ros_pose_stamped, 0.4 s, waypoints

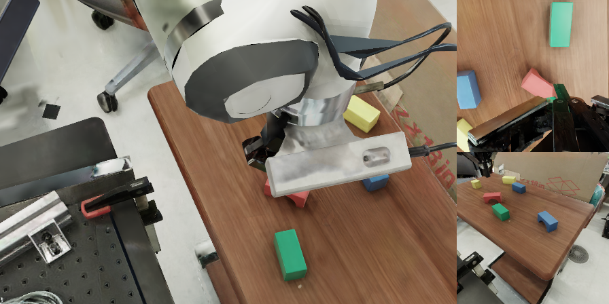R 518 25 116, 2 3 -100, -99 14 -2, 0. Camera 311 -293 725, 20 52 -83, 93 -36 0
pose: {position: {x: 0.5181, y: 0.0250, z: 0.1163}, orientation: {x: -0.655, y: 0.756, z: 0.004, w: 0.017}}
gripper: {position: 0.0000}

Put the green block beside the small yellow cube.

pose: {position: {x: 0.5092, y: -0.0035, z: 0.0973}, orientation: {x: -0.655, y: 0.755, z: 0.001, w: 0.009}}
gripper: {position: 0.0416}
